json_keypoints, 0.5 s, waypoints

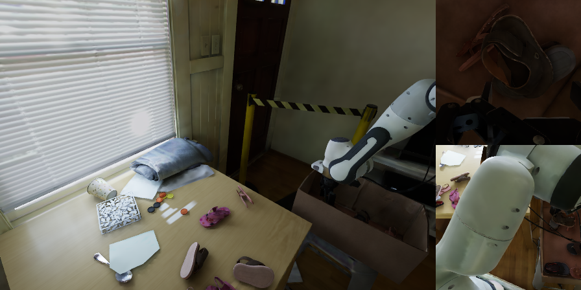R 537 -146 -9, -9 -2 -100, -76 65 5, 88. Camera 176 702 754, 73 -45 -52, -51 -86 3
{"arm": {"points": [547.9, -142.8, 110.4, 578.0, -180.8, -12.0, 495.9, -110.6, -6.1]}}

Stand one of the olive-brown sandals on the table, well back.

{"arm": {"points": [534.7, -153.9, 127.6, 583.2, -168.0, 6.0, 478.7, -140.6, 9.2]}}
